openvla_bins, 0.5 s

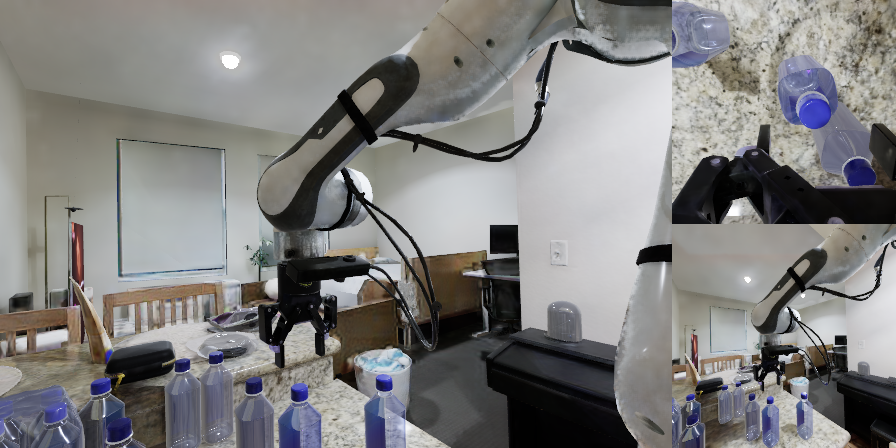R -60 229 561, 2 100 -1, -81 1 -59, 74. Camera 448, -2 -100 1

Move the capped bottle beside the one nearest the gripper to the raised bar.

127 153 127 128 129 128 179
